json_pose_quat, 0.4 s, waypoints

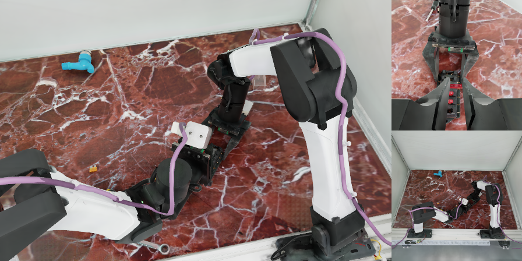R 289 -135 10, -29 23 -93, 64 77 0, 53. L 235 -102 110, 77 -62 -15, -61 -78 10, 17. Camera -118 -3 724, 55 -11 -83, -19 -98 0
{"right": {"position": [0.289, -0.135, 0.010], "rotation": [0.178, -0.332, -0.924, -0.063], "gripper": 0.053}, "left": {"position": [0.235, -0.102, 0.110], "rotation": [0.248, 0.726, -0.216, 0.604], "gripper": 0.017}}

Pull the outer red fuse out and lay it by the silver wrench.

{"right": {"position": [0.294, -0.148, -0.016], "rotation": [0.146, -0.325, -0.934, -0.027], "gripper": 0.011}, "left": {"position": [0.233, -0.098, 0.102], "rotation": [0.239, 0.732, -0.223, 0.597], "gripper": 0.000}}
